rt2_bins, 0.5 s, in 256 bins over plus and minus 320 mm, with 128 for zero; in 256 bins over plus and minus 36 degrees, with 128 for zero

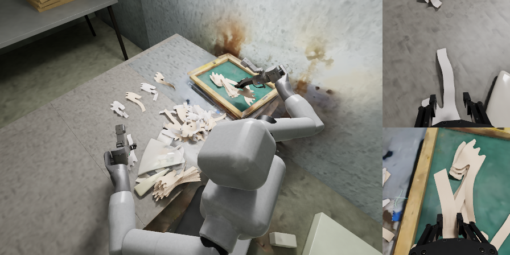R 230 -687 154, 70 -12 -71, -15 -99 1, 22. L 594 -26 74, 45 -47 -76, -73 -69 -1, 46. Camera 48 234 1023, 27 -48 -84, -87 -49 0

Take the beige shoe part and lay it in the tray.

0 103 80 124 128 127 52 255 128 128 128 128 128 128 91
